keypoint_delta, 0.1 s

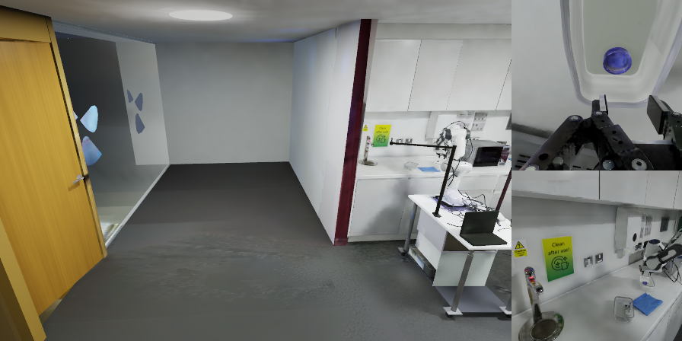R 2187 1045 3087, 34 90 26, -59 0 81, 46. Camera 1141, 0 36 93, 100 0 0

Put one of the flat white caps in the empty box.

R434485484482509487486511479
